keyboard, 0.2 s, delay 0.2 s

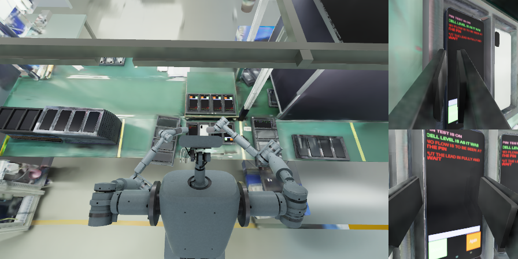R 200 1314 586, 13 93 34, 99 -14 -1, 56. L -47 1317 589, 54 74 40, 81 -59 -2, 9. Camera 1359, 1 91 42, 100 -1 0

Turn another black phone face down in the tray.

R> d5 r10 w1 x1
